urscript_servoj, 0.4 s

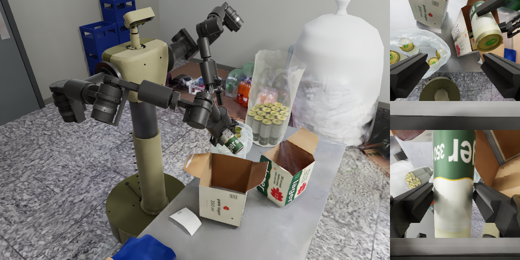R joints 10 83 140 40 -15 65 32, 530 -52 317, -3 60 -80, -37 -75 -55, 56. L joints -46 85 17 -88 65 -63 96, 417 48 380, 42 -25 -87, 1 -96 28, 75. Camera 935 -886 982, -46 68 -56, 83 56 0
servoj([0.1734, 1.4535, 2.4419, 0.6906, -0.2630, 1.1372, 0.5595]) # right
rq_move(71) # right
servoj([-0.8094, 1.4882, 0.2904, -1.5299, 1.1321, -1.1019, 1.6838]) # left
rq_move(8) # left

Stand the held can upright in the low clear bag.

servoj([0.1495, 1.4537, 2.4329, 0.6741, -0.1969, 1.1642, 0.7432]) # right
rq_move(122) # right
servoj([-0.8531, 1.4779, 0.2758, -1.5554, 1.1472, -1.0867, 1.6330]) # left
rq_move(1) # left
